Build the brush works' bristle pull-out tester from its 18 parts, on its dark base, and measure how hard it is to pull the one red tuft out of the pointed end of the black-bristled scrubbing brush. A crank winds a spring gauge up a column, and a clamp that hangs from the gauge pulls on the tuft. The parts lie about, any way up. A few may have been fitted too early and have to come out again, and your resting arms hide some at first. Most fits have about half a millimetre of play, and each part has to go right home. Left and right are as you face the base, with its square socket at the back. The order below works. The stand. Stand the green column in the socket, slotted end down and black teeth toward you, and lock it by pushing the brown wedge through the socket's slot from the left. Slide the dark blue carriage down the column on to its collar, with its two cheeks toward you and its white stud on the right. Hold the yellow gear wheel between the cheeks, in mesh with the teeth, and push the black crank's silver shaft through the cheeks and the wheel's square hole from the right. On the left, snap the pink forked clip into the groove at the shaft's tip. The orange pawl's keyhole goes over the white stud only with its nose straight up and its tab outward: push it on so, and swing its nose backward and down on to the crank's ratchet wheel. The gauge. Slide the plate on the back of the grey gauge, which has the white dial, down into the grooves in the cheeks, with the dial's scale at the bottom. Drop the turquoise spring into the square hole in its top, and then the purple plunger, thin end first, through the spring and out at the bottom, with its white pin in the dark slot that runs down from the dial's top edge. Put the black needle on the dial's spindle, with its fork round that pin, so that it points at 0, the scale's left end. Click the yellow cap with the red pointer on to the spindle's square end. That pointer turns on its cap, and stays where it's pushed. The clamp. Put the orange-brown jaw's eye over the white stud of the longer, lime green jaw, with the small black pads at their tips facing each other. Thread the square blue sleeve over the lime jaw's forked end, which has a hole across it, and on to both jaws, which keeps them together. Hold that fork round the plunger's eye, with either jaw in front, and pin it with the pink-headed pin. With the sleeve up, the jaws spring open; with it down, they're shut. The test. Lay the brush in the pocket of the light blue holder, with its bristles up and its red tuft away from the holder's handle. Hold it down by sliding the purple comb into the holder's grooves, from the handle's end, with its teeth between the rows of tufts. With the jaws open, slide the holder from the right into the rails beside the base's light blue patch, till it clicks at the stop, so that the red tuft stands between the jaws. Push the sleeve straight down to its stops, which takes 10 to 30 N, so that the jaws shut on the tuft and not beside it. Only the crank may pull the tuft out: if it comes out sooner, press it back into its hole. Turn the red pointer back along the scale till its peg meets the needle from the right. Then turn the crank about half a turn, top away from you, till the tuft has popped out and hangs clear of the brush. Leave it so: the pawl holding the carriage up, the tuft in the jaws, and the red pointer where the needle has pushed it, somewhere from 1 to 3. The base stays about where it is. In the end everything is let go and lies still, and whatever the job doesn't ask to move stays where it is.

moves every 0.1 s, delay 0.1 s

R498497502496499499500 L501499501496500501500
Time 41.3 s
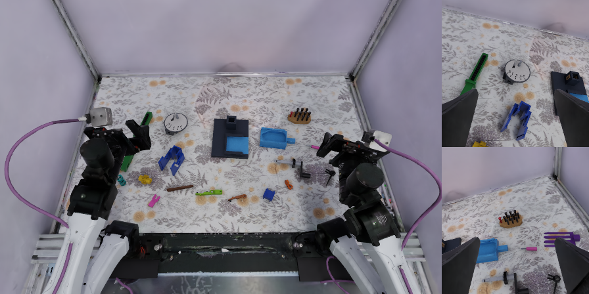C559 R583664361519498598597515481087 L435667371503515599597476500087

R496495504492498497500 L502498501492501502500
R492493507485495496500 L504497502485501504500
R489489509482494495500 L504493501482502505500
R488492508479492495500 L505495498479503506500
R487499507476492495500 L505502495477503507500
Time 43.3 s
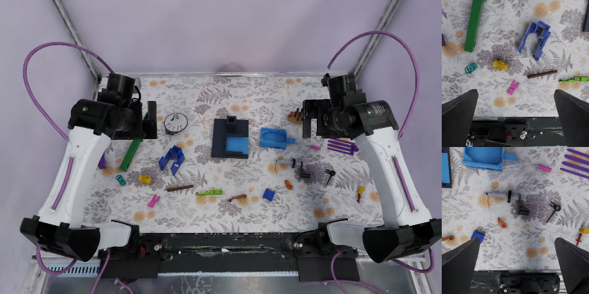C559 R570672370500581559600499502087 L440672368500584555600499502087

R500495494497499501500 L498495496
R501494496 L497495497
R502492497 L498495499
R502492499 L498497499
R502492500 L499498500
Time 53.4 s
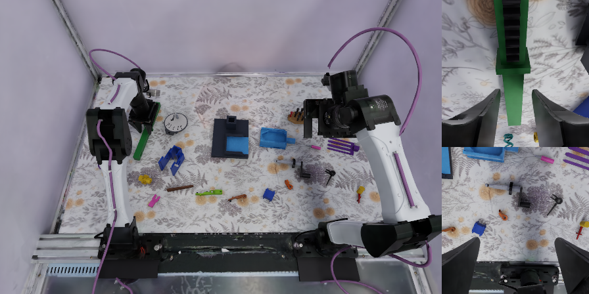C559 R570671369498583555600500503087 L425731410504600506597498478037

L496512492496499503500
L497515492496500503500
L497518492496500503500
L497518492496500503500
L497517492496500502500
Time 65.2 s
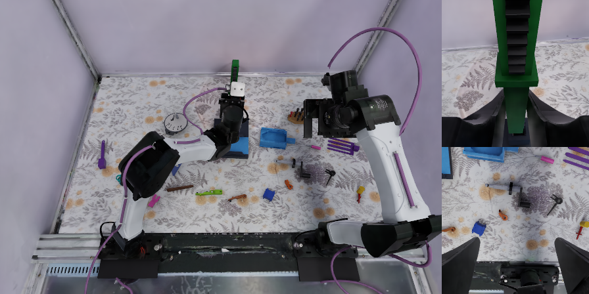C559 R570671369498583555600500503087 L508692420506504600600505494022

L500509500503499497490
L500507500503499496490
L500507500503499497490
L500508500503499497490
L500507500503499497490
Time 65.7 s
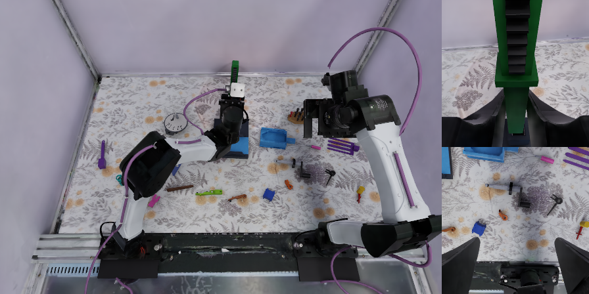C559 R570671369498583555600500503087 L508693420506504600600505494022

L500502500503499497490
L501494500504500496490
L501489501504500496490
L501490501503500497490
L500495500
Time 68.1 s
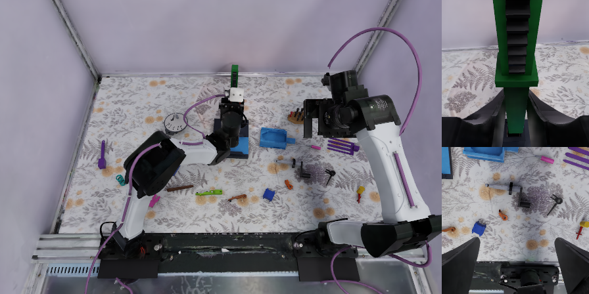C559 R570671369498583555600500503087 L509695420508500600600501492022

hold
L499502501
L499505502
L499506502
L499505502
L499502501
hold
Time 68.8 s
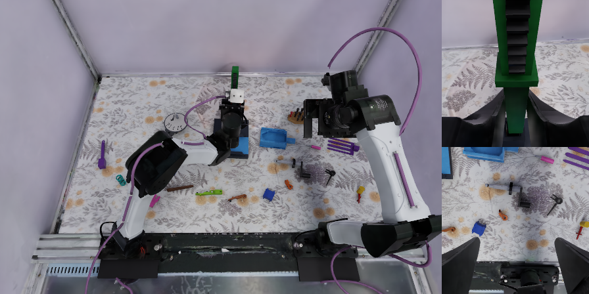C559 R570671369498583555600500503087 L510697420508500600600502492022

L498499501
L498499501
L498499501
hold
hold
L498500501
L498500501
L498500501
L498499501
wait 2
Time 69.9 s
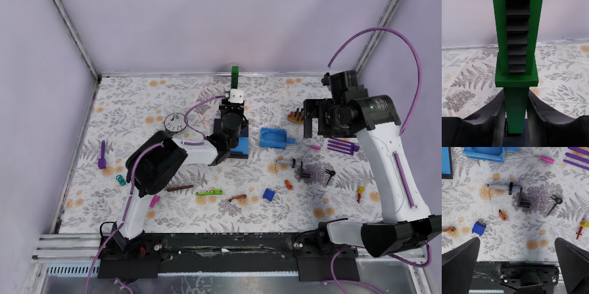C559 R570671369498583555600500503087 L510697420508500600600501492022

hold
hold
hold
L500500500
L500501501
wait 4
L501502501
L501503501
L501505501
L500506501
L500510501
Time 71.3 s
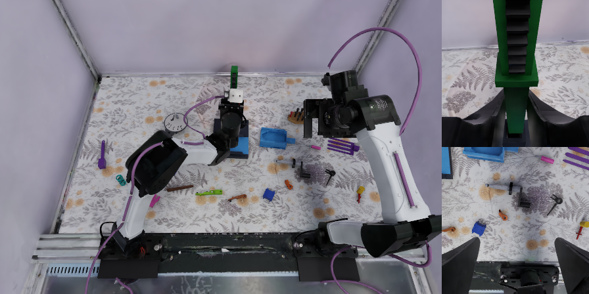C559 R570671369498583555600500503087 L509697421508499600600501492022

L500512500
L500512500
L500514500
L500517500
L500518499498500503490
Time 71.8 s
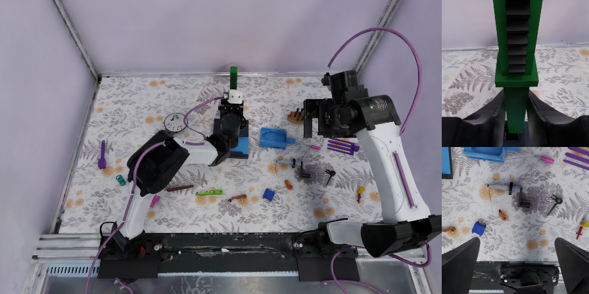C559 R570671369498583555600500503087 L510697421508497600600499492022

L499521499497500503490
L499524499497500504490
L499525499496500504490
L499527499496500505490
L499530498495500505490
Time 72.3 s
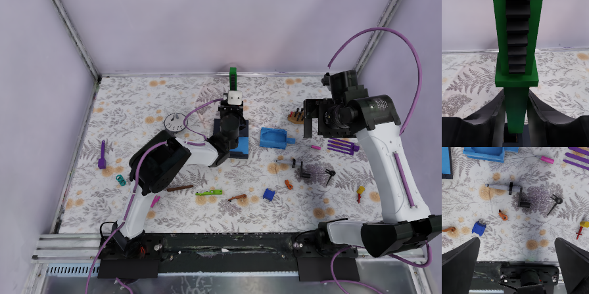C559 R570671369498583555600500503087 L510697421508495600600497492022

L498531498495500506490
L498534498494500506490
L498537498493500507490
L499538498493500507490
L498541498492500508490
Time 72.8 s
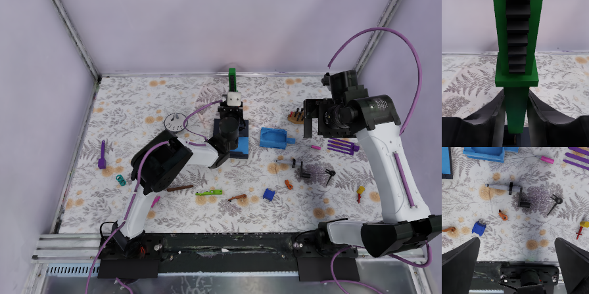C559 R570671369498583555600500503087 L510697421508492599600495492022

L498544498492500508490
L498545498491500509490
L498545497490500509490
L497545497490500510490
L497545497489500510490
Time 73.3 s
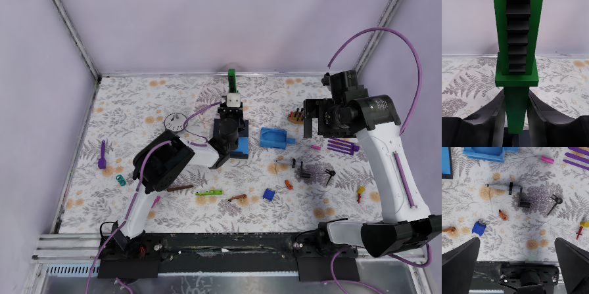C559 R570671369498583555600500503087 L510697422508489599599493491022

L498545497489500510490
L498545497489500511490
L498544498489500511490
L500500500500500500490
hold
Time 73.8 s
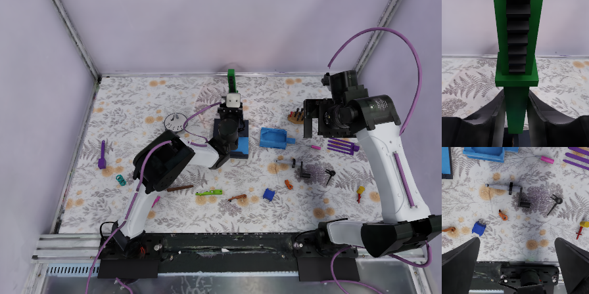C559 R570671369498583555600500503087 L510697422508489599599493491022

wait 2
L501499501502500498490
L501497502505500495490
L500497500499500501490
L498497498493500507490
L498498498492500509490
L497498498492500508490
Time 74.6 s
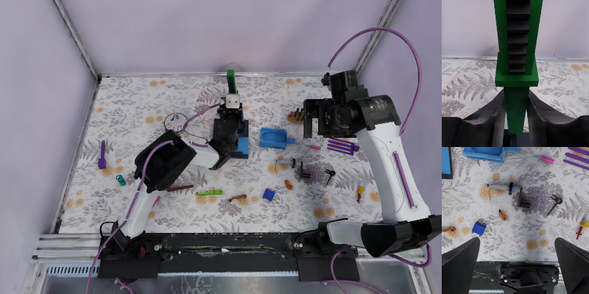C559 R570671369498583555600500503087 L510697422508488599599492491022

L498500499494500506490
L498502499496500504490
L498502499496499504490
L498502499496499504490
L498502499496499504490
L498502499496499504490
L498502499496499504490
L498502499496499504490
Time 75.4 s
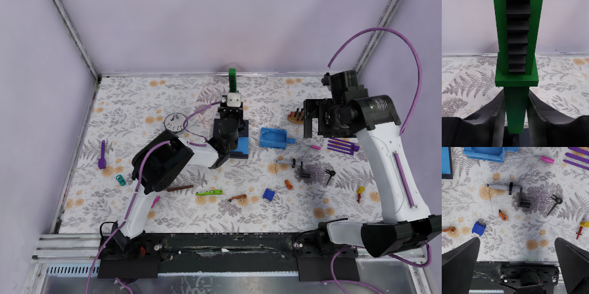C559 R570671369498583555600500503087 L510697421509491599599495491022

L498502499497500503490
L499502500498500502490
hold
hold
hold
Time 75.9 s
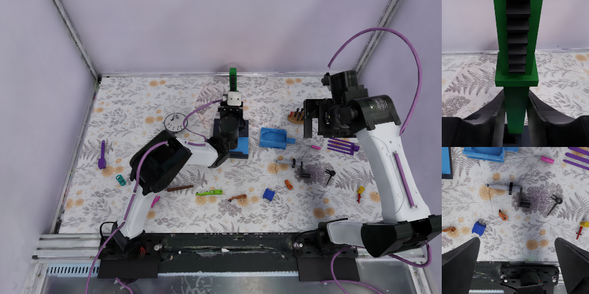C559 R570671369498583555600500503087 L510697421509493599600497491022

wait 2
L499499499497500504490
L498496499494500507490
L498496499494499507490
L499497499497500505490
L500496500
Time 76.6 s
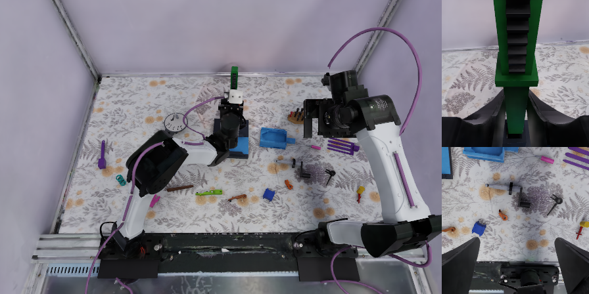C559 R570671369498583555600500503087 L509697421509499600600502491022

L501496500
L501495501
L501495501
L501495501
L501495501
L501495501
L501495501
L500495501
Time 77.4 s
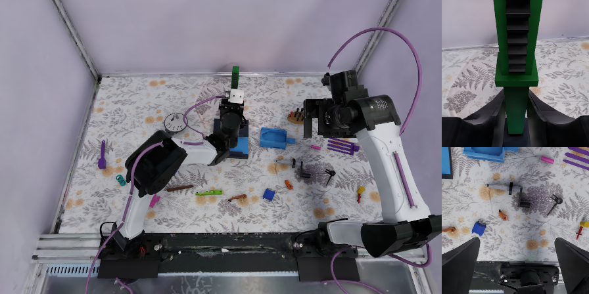C559 R570671369498583555600500503087 L509697421510500600599503490022

L500495501
L500495501
L501495501
L501495501501499497490
L501495501501499497490
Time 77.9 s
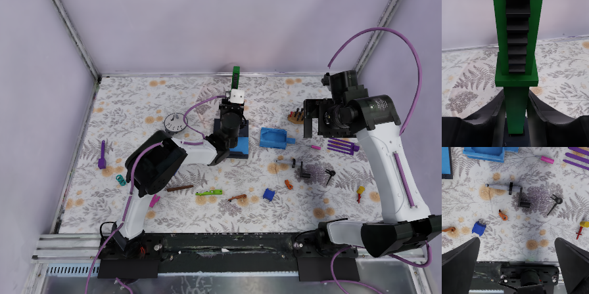C559 R570671369498583555600500503087 L509697421510500600599505490022

L501495501501499497490
L502495501501500497490
L502496500
L502498500
L502498500
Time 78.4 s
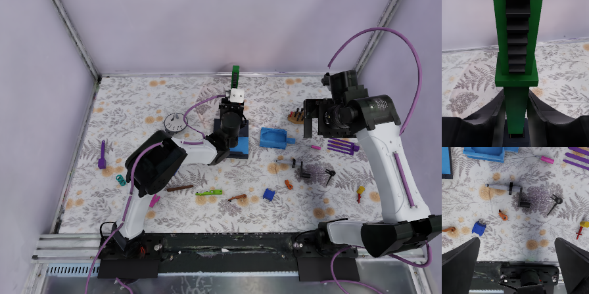C559 R570671369498583555600500503087 L509697421509500600600504491022

L501498500
L501498500
hold
hold
L501498500502499499490
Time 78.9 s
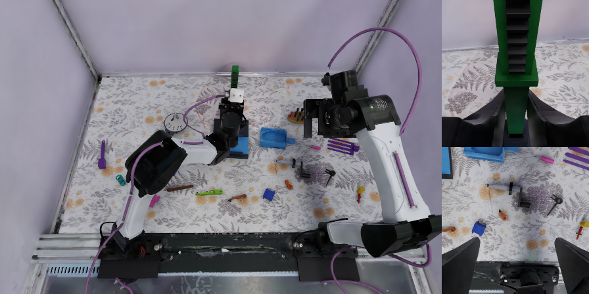C559 R570671369498583555600500503087 L509696421509500600600503491022

L501496500503499499490
L501497500502499499490
hold
L501502499
L501503499
L501504499
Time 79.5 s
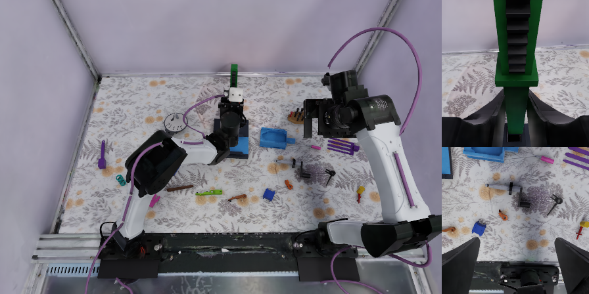C559 R570671369498583555600500503087 L509695421508497600600501492022

L501503499
L501503499
L501503499
L501503499
L501503500
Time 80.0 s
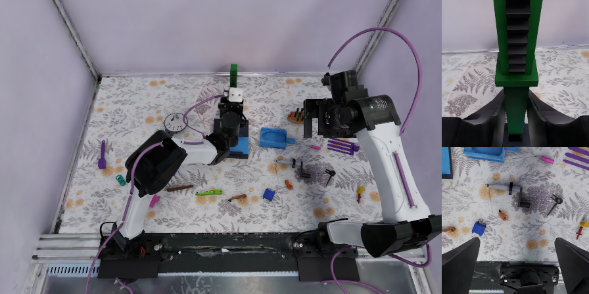C559 R570671369498583555600500503087 L509695421507497600600501493022

hold
hold
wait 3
L501502499
L502505499
L502505499
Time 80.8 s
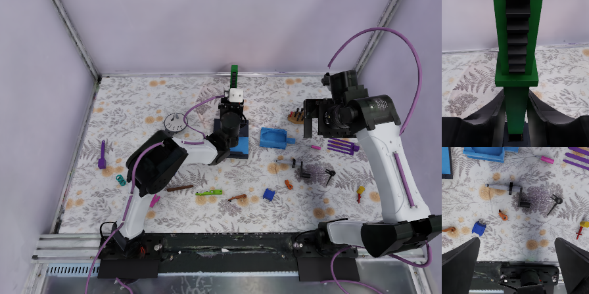C559 R570671369498583555600500503087 L509696421507498600600502493022

L502505499
L502503499
L501500498
L501500498
L501500498
L501500498
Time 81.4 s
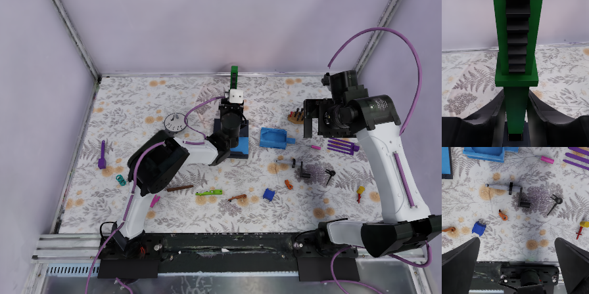C559 R570671369498583555600500503087 L509697421507498600600502493022

L501501499
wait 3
L499502500
L499503500
L499504500
L499506500
L499507500
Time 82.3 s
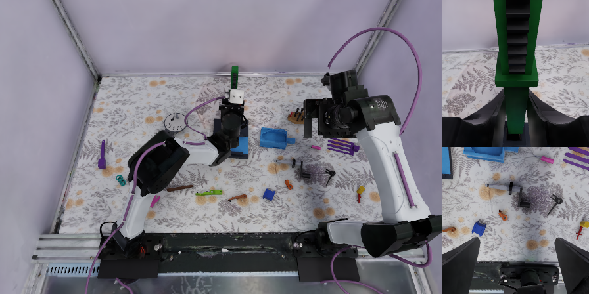C559 R570671369498583555600500503087 L510696421507497600600501493022

L499509500
L499511499
L499513499
L498513499
L498516499
